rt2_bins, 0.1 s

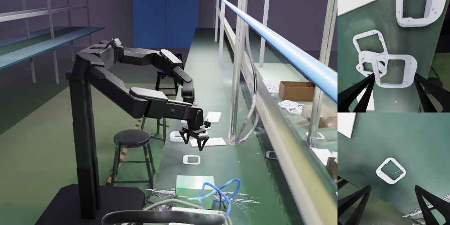R 525 -243 85, 0 0 -100, 71 -70 0, 99. L 479 161 68, 4 -6 -100, -100 4 -4, 85. Camera 560 -1766 809, -10 93 -34, 99 10 0

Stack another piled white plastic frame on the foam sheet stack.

0 128 128 128 128 128 128 0 126 116 131 127 127 130 56
